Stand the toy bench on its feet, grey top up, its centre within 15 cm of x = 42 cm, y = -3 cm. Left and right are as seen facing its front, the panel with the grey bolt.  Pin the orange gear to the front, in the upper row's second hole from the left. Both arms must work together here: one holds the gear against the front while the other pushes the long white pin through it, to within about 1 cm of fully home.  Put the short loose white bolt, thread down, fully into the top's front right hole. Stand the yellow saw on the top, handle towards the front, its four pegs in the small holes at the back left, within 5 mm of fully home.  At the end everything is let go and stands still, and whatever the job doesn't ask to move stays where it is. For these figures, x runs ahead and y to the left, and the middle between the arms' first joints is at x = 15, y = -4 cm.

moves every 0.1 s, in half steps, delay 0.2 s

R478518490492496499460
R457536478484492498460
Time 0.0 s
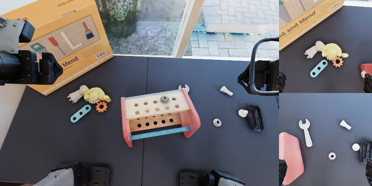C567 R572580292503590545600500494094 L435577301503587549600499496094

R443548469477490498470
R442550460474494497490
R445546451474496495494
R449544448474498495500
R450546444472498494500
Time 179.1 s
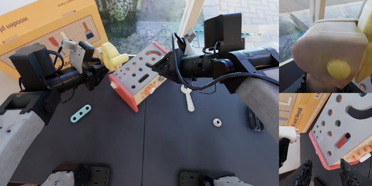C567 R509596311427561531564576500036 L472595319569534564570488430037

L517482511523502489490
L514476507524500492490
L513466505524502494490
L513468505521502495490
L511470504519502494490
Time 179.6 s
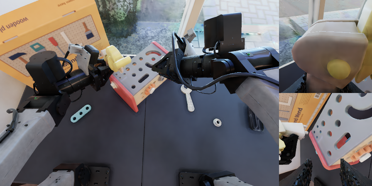C567 R509596311427561531564576500036 L474600320571529564570486430037

L512478502519500494490
L513482500517500495490
L513480500517502495490
L511472504518500496490
L509468505518500496490
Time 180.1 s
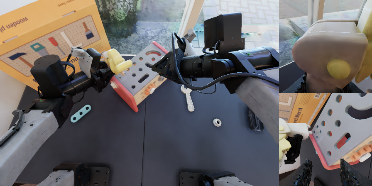C567 R509596311427561531564576500036 L475602320571528564569487429037

L509464503517500495490
L507464505517500495490
L508464503517500495490
L508464503517500495490
L508466503514500497490
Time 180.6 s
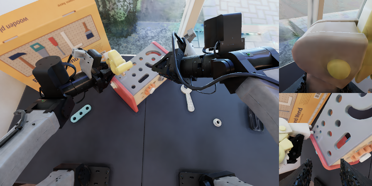C567 R509596311427561531564576500036 L475603320571527565569487429037

L506470502513500498490
L501474503511498498490
L499480502509498499490
L497486501
L498496499
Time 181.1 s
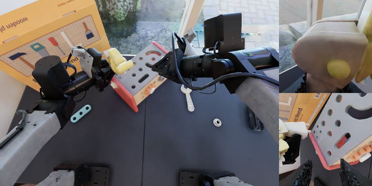C567 R509596311427561531564576500036 L476600321572522565569489428037

hold
hold
hold
L503506499499496502490
L505508498499494502490
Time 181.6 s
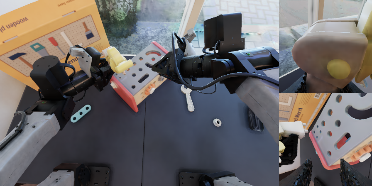C567 R509596311427561531564576500036 L476598321572521566569491428037

L507510498499490502490
L504508499501488503490
L504506501501486503490
L501504503501486503490
L501504504502486501490
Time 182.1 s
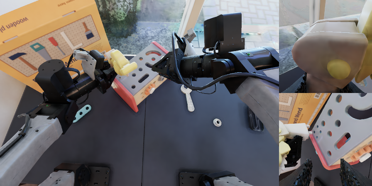C567 R509596311427561531564576500036 L477600320569522569572491431037

L501504504504484501490
L501508504504486501490
L500508506504486501490
L497502508504488501490
L495504507504490501490
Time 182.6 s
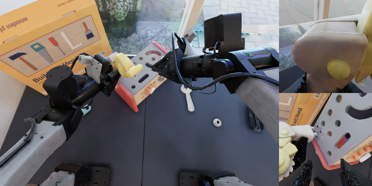C567 R509596311427561531564576500036 L479603319564524573576492436037

L495506507504492501490
L496504505504494499490
L498500506
L500496506
L500496506
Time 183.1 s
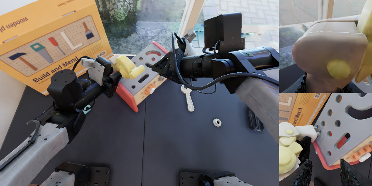C567 R509596311428561531564576499036 L479605319561524576579493439037

L501498504
L501500504
hold
L501502503
L501506503
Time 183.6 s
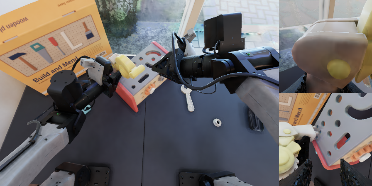C567 R509596311428561531565576499036 L479604319560522577579494440037

L499506502
L499504502
hold
hold
hold
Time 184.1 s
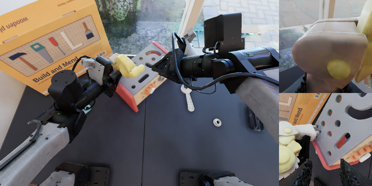C567 R509596311428561531565576499036 L479605319560522577580494440037

L499502502
L499504502
L499506502
L499506502
L499504502
L497506501
L498506499
L498508499
